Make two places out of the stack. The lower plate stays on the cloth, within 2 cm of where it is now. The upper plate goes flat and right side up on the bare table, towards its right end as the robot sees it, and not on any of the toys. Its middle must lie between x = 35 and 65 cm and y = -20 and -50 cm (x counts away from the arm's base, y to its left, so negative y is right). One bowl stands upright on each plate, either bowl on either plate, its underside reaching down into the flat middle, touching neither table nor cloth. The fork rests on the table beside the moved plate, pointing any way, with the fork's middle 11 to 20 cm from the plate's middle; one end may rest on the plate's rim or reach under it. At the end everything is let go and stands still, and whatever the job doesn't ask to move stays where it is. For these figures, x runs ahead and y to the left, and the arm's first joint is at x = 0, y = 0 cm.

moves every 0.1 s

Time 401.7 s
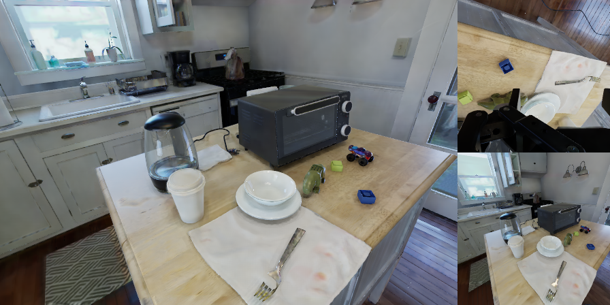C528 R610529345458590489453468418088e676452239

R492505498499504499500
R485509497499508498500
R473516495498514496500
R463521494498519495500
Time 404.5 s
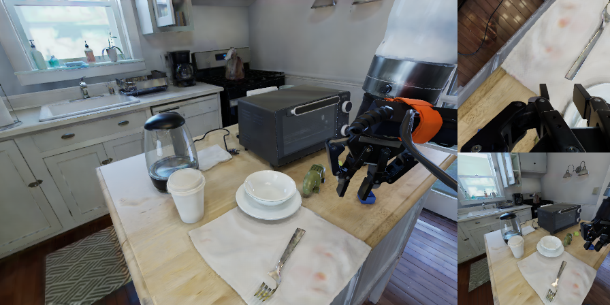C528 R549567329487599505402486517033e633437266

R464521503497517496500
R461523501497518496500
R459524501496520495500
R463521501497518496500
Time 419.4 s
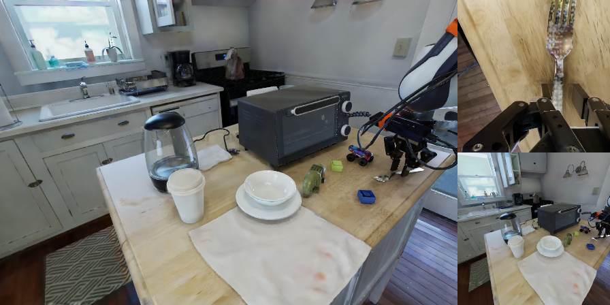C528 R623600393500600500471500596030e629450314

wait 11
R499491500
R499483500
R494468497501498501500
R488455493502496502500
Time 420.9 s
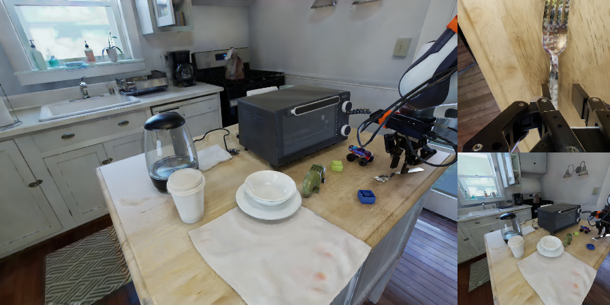C528 R623597395500600501471499596030e630449312

R473445485505491505500
R460441477508487507500
R453450469509486509500
R452460465509486509500
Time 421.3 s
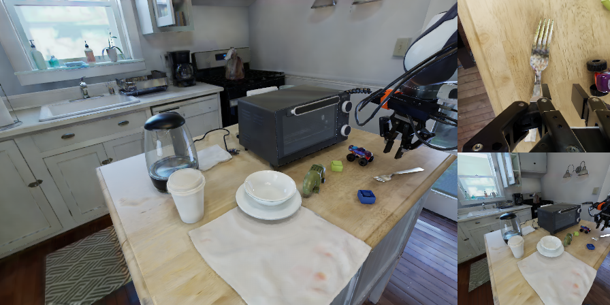C528 R612583393492599507460490591030e631443301

R455468467510486508500
R457479469510486507500
R457486471510487507500
R456491472510487507500
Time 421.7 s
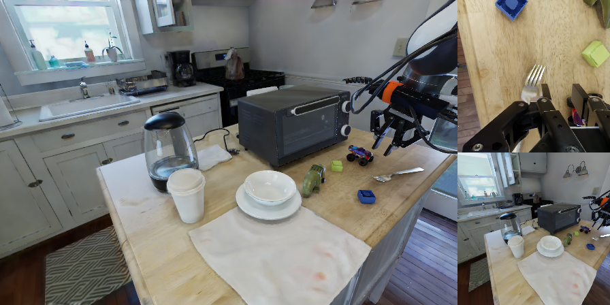C528 R598577386482597514450478584030e631440292

R469494478508491505500
R469496478508491505500
R467496479509490505500
R461496477510488506500
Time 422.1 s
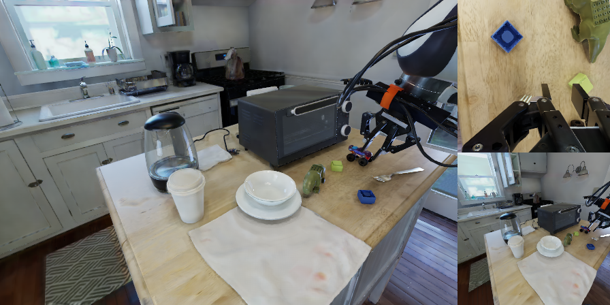C528 R587576382474594520443468576030e629439289

R469496480508490504500
R468496480508490504500
R467496480508490504500
R461496479509489505500
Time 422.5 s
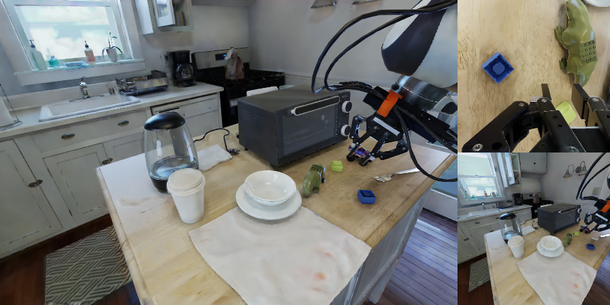C528 R576576376466591523438460567030e627439287

R469496484507491504500
R466496486508491504500
R464497488509490504500
R459498487510489505500
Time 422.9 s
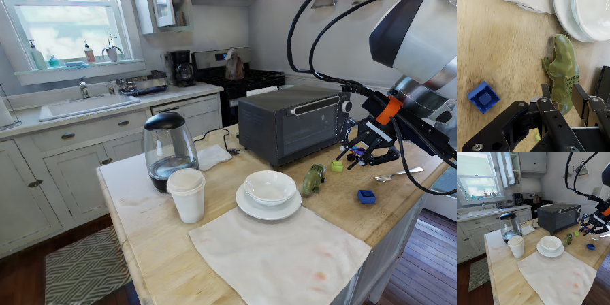C528 R565575370457586526435450558030e625439286

R468500490508491503500
R467503490508491503500
R465506490508490503500
R462507489508490504500
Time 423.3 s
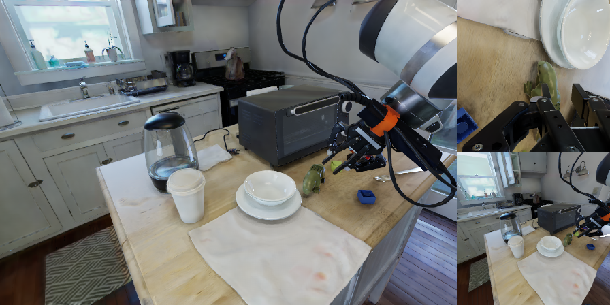C528 R555575366450582528433442547030e622440287

R469506492506491502500
R473510494505493502500
R477512497504494502500
R479513497503495502500
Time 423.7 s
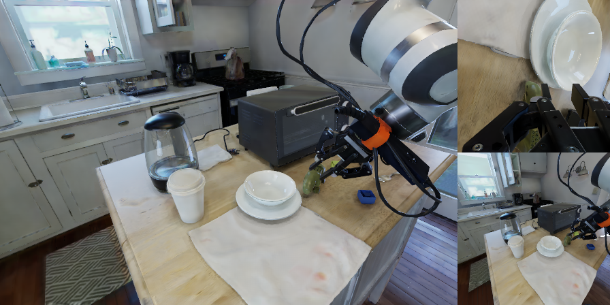C528 R547577364445578529432438538030e618442290

R483513498502496501500
R486512499502496501500
R490509500502497500500
R493508501
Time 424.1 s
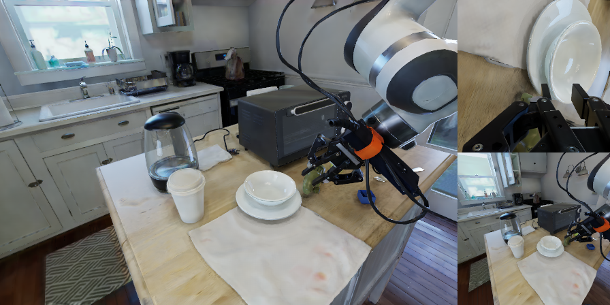C528 R543580363443577528431436535030e616443293

R494508502
R494509502
R494510502
R495510502
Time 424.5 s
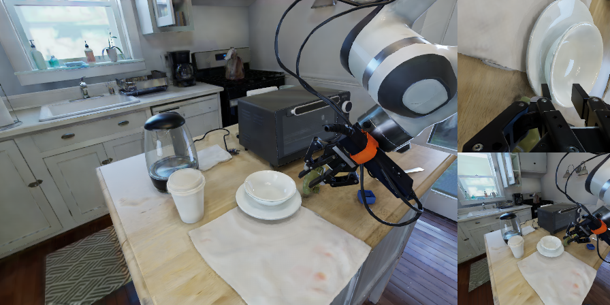C528 R541582364442577529431436534030e614444295

R497507502
R499505501
R499503501
hold
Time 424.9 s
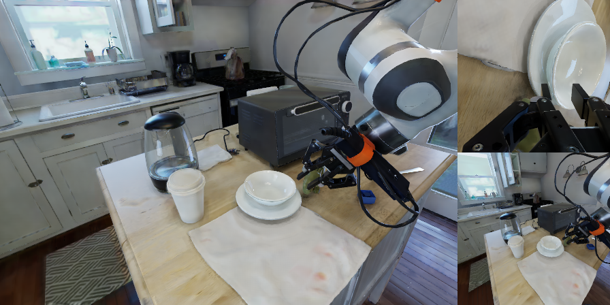C528 R541583364443577528431436534030e613445296

hold
hold
hold
hold
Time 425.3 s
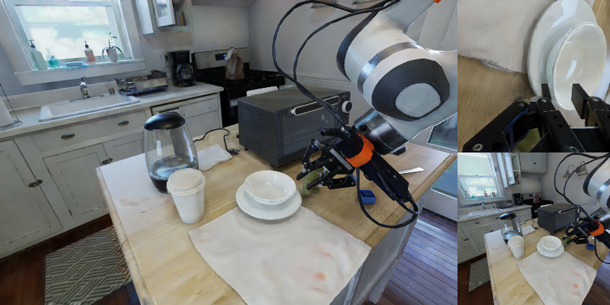C528 R540583364443577528431436534030e613445296

hold
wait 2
R497504501
R494509502
R488517504
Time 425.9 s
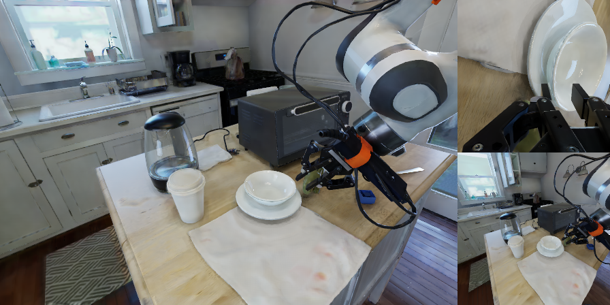C528 R540584364443577529431436534030e612446297

R483524506
R482526507
R483525508
R488519507
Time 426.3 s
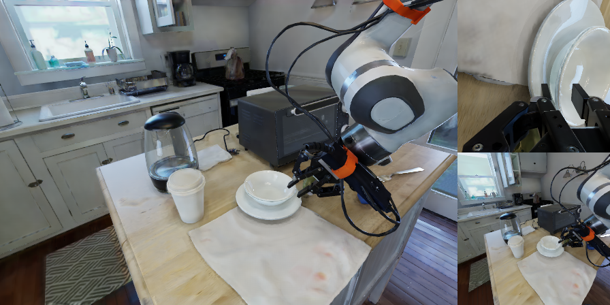C528 R535591365443577528431436534030e607450301

R491513506
R495506504
R497502503
hold
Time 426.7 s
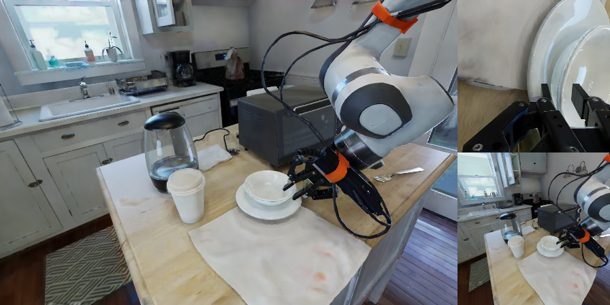C528 R533593367443577528431436534030e604452303

hold
hold
hold
R501501499500500500470
R501501499500500500470
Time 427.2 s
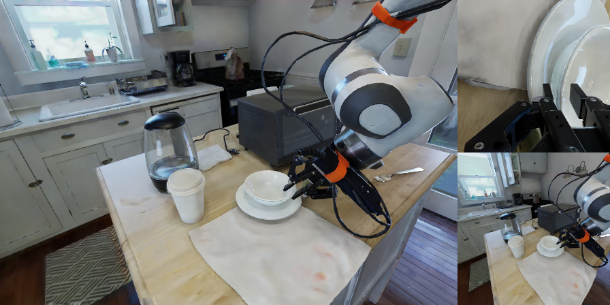C528 R533593367443577528431436534021e604452303

R501500499500500500474
R500500499500500500484
R500499499500500500492
R500499499500500500492
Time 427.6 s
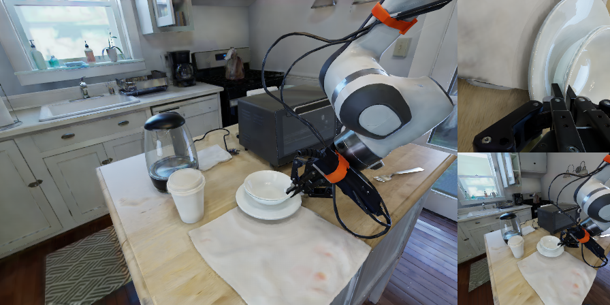C528 R533593367443577529431436534008e604452303

R500499499500500500492
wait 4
R500494499
R500488499
R500478499
R501469499
R500464499
R500463499
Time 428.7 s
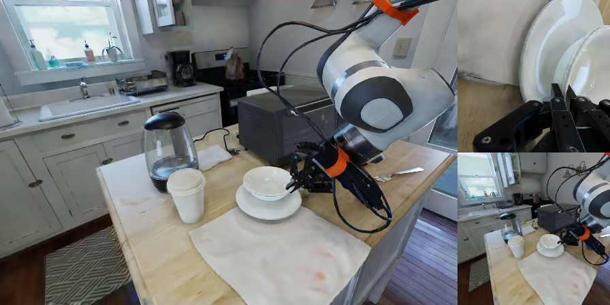C528 R533589367443577529430437533008e605451301

R502471498
R504479498
R505486499
R505490499
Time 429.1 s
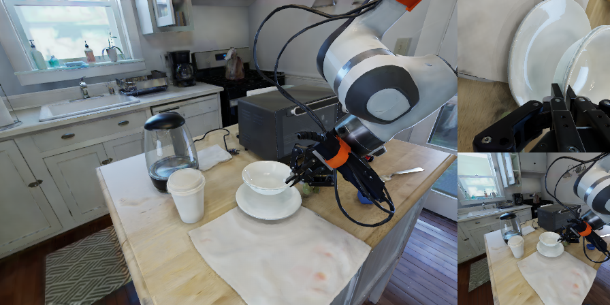C528 R532585367443577529430436533008e607449299

R504491500
R503491500
R503491501
R502492500
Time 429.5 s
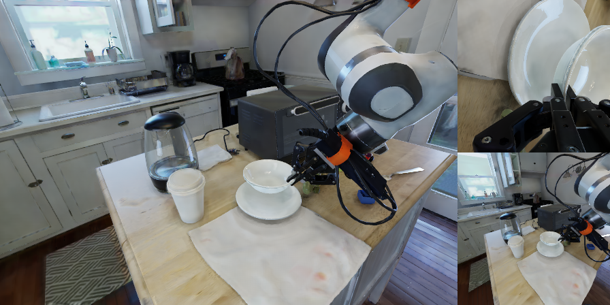C528 R533583367443577529431436534008e609448299

R501495500
R500498499
hold
R499502499
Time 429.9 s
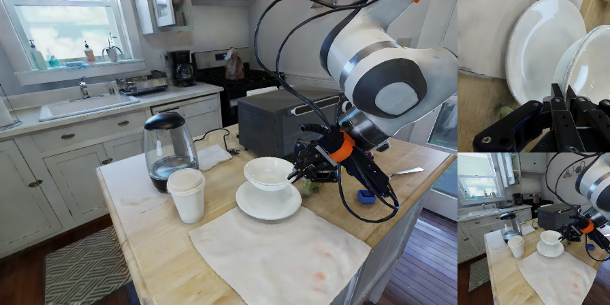C528 R534582367443577529431436534008e610447298

R499503500
R499502501
R499502501
R499502501
R499502501
R499502501
R499502501
R499502501
R499502501
R499502501
R499501501
R499500502
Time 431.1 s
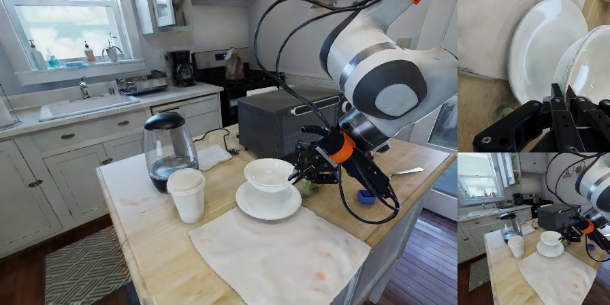C528 R534583366443577528431436534008e609447298

R498500502
R498499502
hold
hold
hold
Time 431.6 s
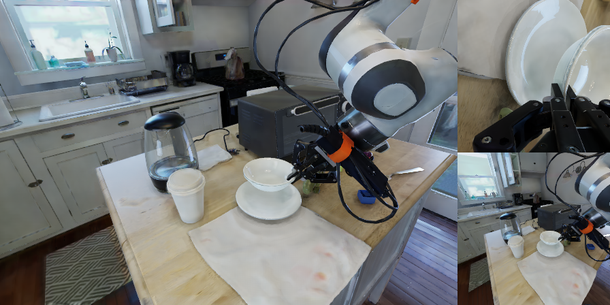C528 R533582367443577528431436534007e609447298

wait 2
R500501490500496500492
R499501481500492500492
R498502466500486501492
R497502452499482502492
R498500454499484502492
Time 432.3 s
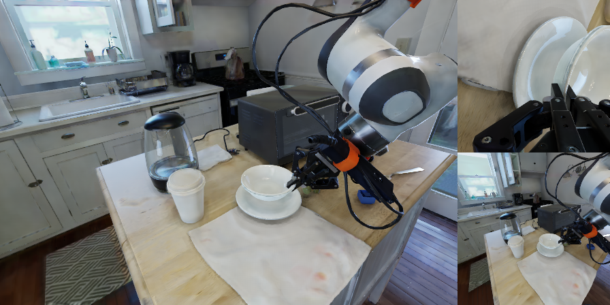C528 R532585360440577522427437525007e609447298

R500496450499483502492
R500493447499482502492
R501492452499484503492
R501492448499483503492
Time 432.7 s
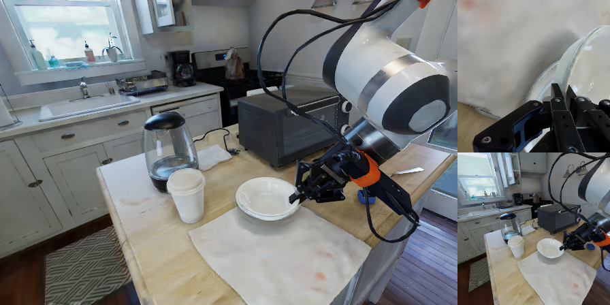C528 R531586349437577511424436513007e610446295

R501492446499482503492
R502493451499484502492
R502495449499482502492
R502496450499482502492
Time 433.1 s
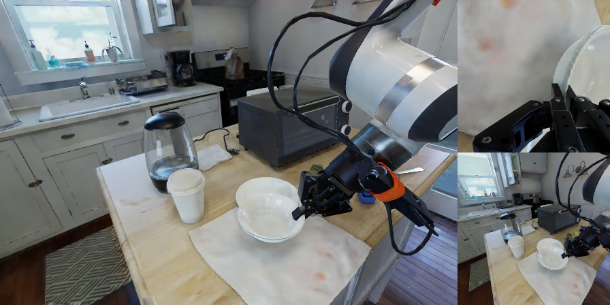C528 R529587336436577500423436500007e612444292

R502496455499484502492
R504502462500487502492
R504505469500490502492
R504507474500491502492
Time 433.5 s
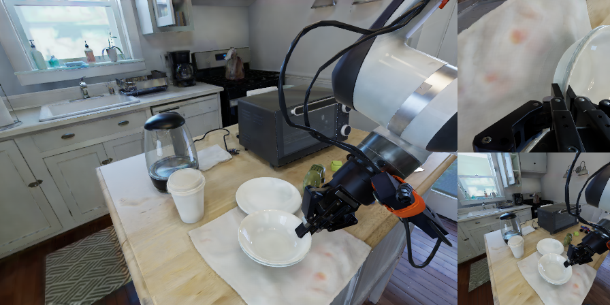C528 R529589327436577492424436491007e612444290

R504506480500493502492
R503508485500495502492
R502509489500497502492
R502510491499498502492
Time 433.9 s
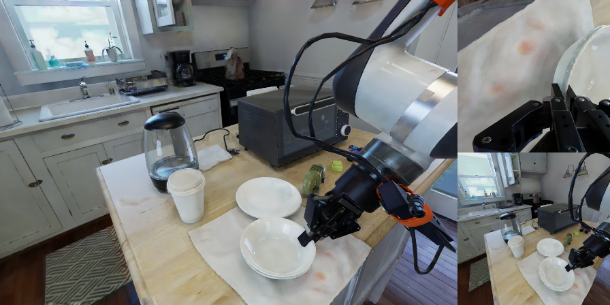C528 R530591324437577490424436488007e611444291

R501509492
R500506494
R499502496
R498500498500499503492
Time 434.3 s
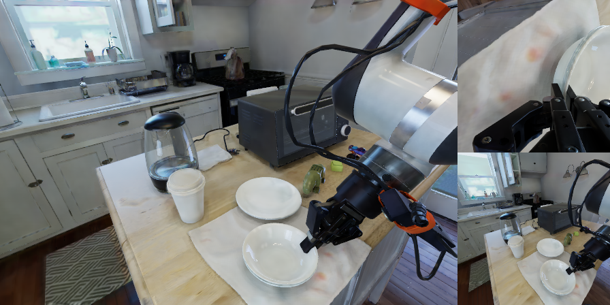C528 R531593323438577489424437488007e610445292

R497498498500500503492
R497499498500500503493
R499501499
R500503499
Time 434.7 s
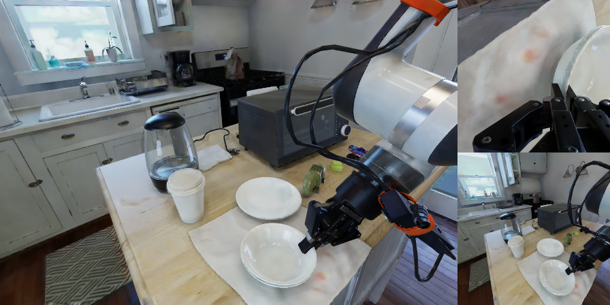C528 R530593323436576489425435488007e609445292

R501506500
R501506501
R501506502
R501504502
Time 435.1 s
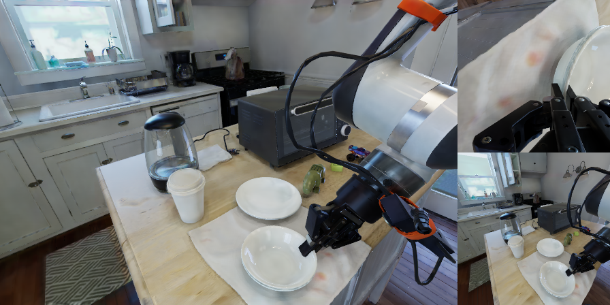C528 R530594322436576489425435487007e609446293

R501502502
R501501502500500500518
R501501502500500500518
R501501502500500500517
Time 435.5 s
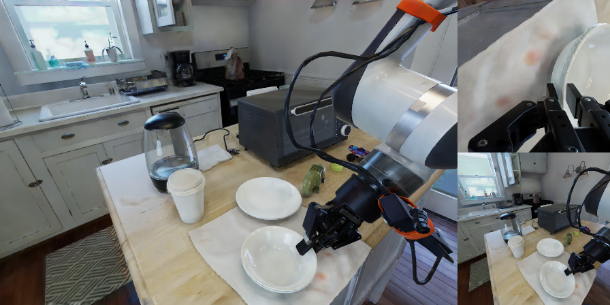C528 R529594323435575489426434487022e609446293

R502503502500500500508
R503503501
R503503500
R503503499
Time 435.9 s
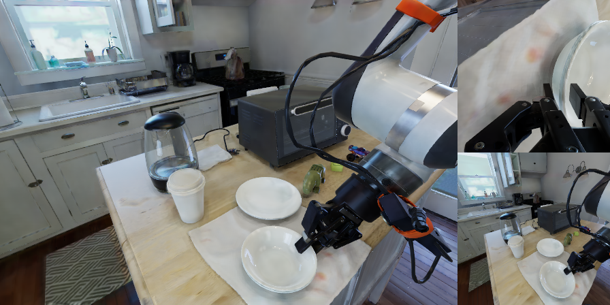C528 R530594323435575489426434487025e609446294

R502502498
R501501498
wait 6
R504495500
R507490500
R512479501
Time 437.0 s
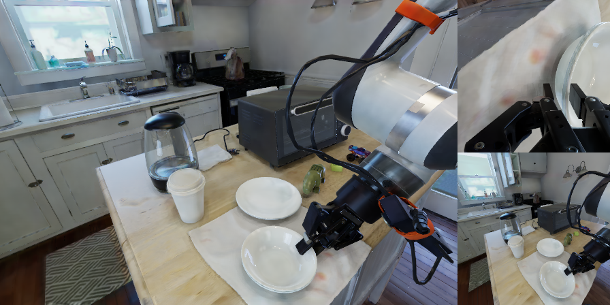C528 R530595323435576489426435487025e609446293

R516468503
R513461509499504498500
R508458515498507496500
R499467525496512491500
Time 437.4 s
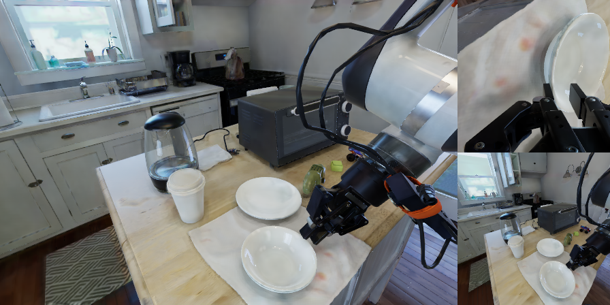C528 R532587327436576490424435490025e614443289

R492477534495516487500
R492488527497514489500
R485494530497515489500
R481499534496517487500
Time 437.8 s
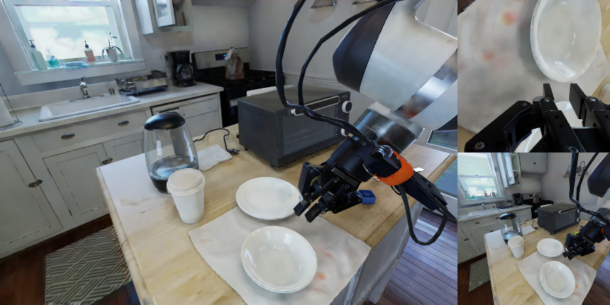C528 R531582335443582495418443504025e615442287

R482502529496514488500
R477503534497516488500
R476504539496518487500
R479504534498516489500
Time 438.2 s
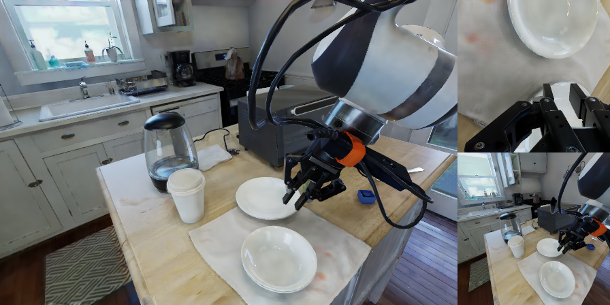C528 R527582344453588498413454518025e612444290

R477503538498517489500
R475502541497519488500
R477501534498516490500
R474501536497517490500
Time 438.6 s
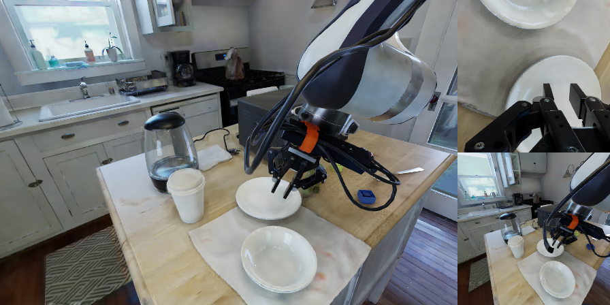C528 R523582354463593502412464532025e607447293

R473501538497518489500
R476500532497515491500
R474500536497516490479
R473501539497518488479
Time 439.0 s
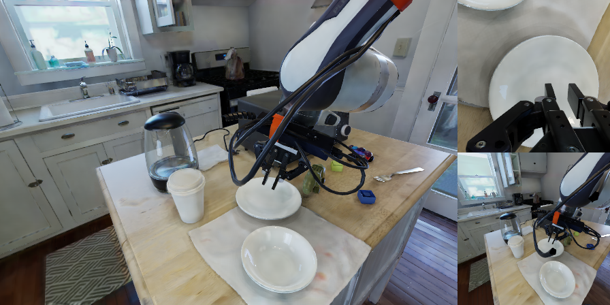C528 R519582363473596502415475547016e601450295

R476501534498515490483
R473502538498516489493
R473504538498517488500
R475503533499515489500
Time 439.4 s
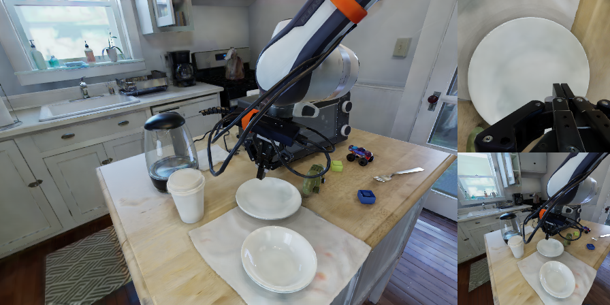C528 R514583372483598501421485560004e593456298

R475506532499514489500
R477509528500513490496
R479510526500512490514
R481509524501510491500
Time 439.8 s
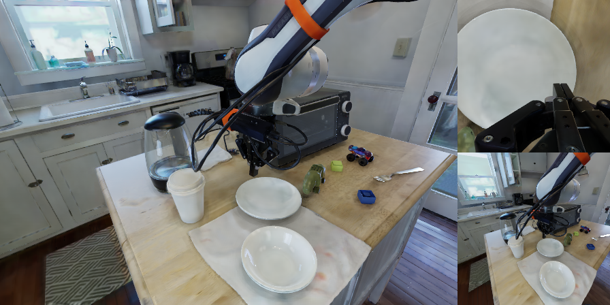C528 R511585379491600499428494569008e586463301

R483506520501508493500
R485505517502507494491
R486503514502506494485
R488503513502506495489
